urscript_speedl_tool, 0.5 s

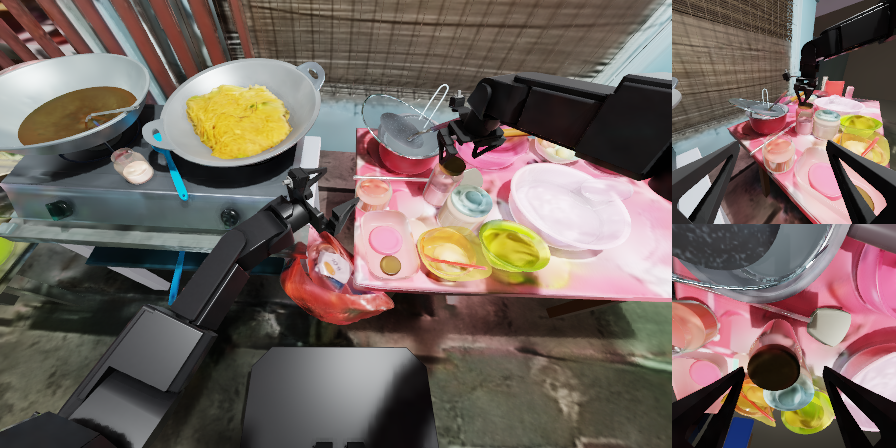R 312 456 466, 0 100 2, 97 -1 25, 88. L 10 414 335, 77 0 64, 64 -1 -77, 100. Base. Camera 491, 1 86 51, 100 -1 0

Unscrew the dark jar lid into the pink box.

speedl(in_tool([-0.006, -0.016, 0.018, 0.01, -0.03, -0.02]), a=5) # right
rq_move(31) # right
speedl(in_tool([0.000, 0.000, 0.000, 0.00, 0.00, 0.00]), a=5) # left
rq_move(0) # left
set_base([0.000, 0.000, 0.000])
